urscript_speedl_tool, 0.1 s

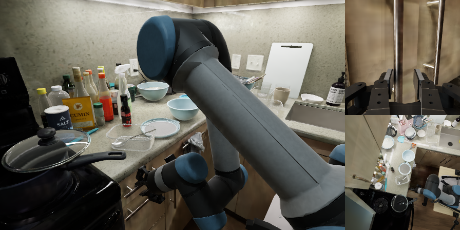R -110 500 509, -57 69 45, 54 73 -42, 26. Camera 420, 0 39 92, 100 0 0

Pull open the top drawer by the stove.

speedl(in_tool([0.005, 0.040, -0.039, -0.50, 0.00, -0.02]), a=5)
rq_move(178)
